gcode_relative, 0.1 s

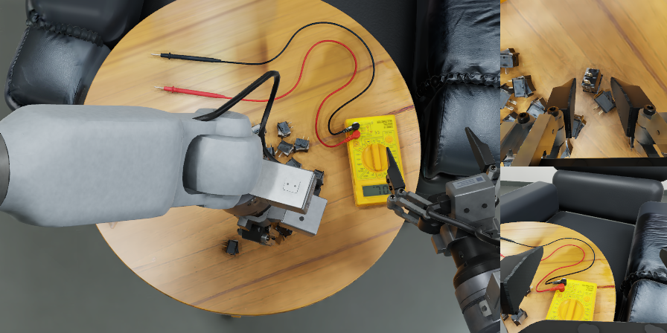R 418 -211 164, 95 15 -27, 15 -99 -1, 98. L 352 -35 28, -12 -27 -96, -91 41 0, 34. Camera 170 28 1112, 24 -2 -97, -10 -99 0

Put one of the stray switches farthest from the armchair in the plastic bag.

T2 G91 G1 X-0.5 Y-0.8 Z-2.8 A0.0 B0.0 C0.0 S34.0
